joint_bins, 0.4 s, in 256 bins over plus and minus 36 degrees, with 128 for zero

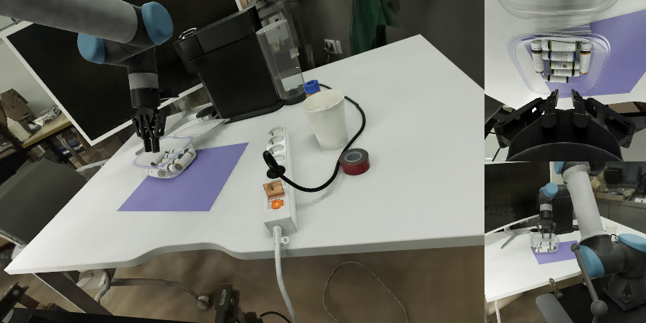R joints -186 -50 79 -90 -82 10, 601 109 99, -46 19 -87, -32 -95 -4, 29. Camera 40 -443 361, 76 42 -50, 24 -89 -39

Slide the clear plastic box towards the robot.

130 128 128 128 126 132 88
